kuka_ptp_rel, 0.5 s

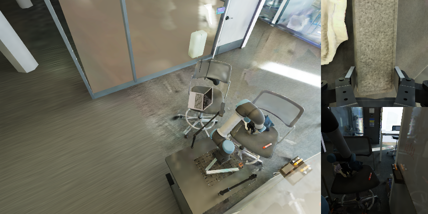R joints -178 -60 115 -138 -108 20, 509 72 29, -10 -32 -94, -28 -90 33, 47. Camera -904 -302 1730, 29 56 -78, 88 -47 0

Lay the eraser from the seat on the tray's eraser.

PTP_REL {A1 -10.97, A2 -3.81, A3 0.19, A4 -0.27, A5 1.97, A6 -14.71}
GRIP(6.8)
